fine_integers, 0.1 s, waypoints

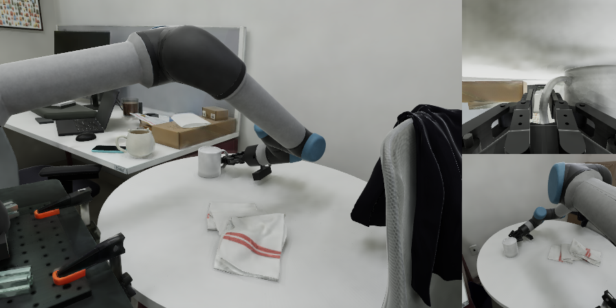R 744 309 42, -29 90 -34, -95 -31 0, 20. Camera 78 -531 429, 60 73 -32, 78 -62 5
74426,30882,4243,-17216,12537,12166,2004

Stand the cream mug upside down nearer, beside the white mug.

74678,30199,4544,-17162,12503,12206,2012
